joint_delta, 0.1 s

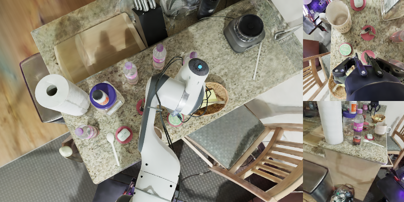R joints 11 34 -15 -70 16 91 35, 669 40 110, -19 12 -97, 66 75 -4, 30. Camera 487 80 1079, 16 5 -99, 28 -96 0

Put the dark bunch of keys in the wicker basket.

R524481514463486523470501
